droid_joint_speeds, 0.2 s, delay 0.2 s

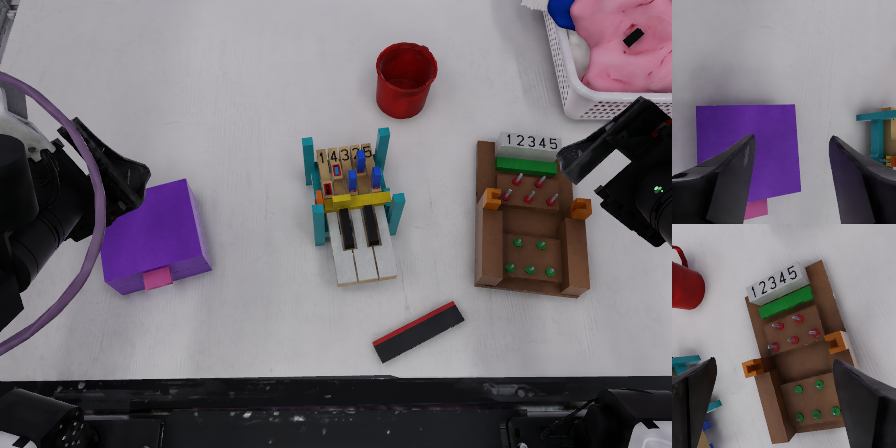R joints -2 49 36 -21 4 34, 291 -307 165, 81 -8 -58, -39 -81 -43, 89. L joints -16 45 34 -20 -11 -35, 279 244 176, 85 -4 -52, 21 -89 41, 56. Camera -3 6 699, 40 -1 -92, -1 -100 1

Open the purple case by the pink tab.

[0.00, 0.00, 0.00, 0.00, 0.00, 0.00, 0.00, -0.78, 0.41, -0.05, -0.42, -0.52, -0.65, 0.37]
